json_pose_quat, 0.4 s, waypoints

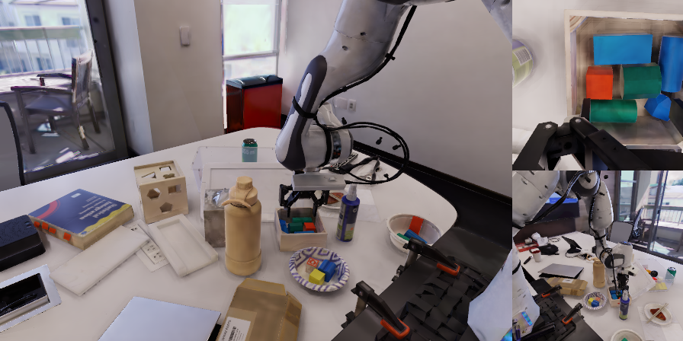R 532 -125 68, 1 0 -100, 59 81 1, 75. Camera 35 516 639, 65 -60 -47, -67 -75 2
{"arm": {"position": [0.532, -0.125, 0.068], "rotation": [0.005, 0.309, 0.951, 0.004], "gripper": 0.075}}

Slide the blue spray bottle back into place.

{"arm": {"position": [0.497, -0.154, 0.181], "rotation": [-0.004, 0.309, 0.951, 0.000], "gripper": 0.055}}
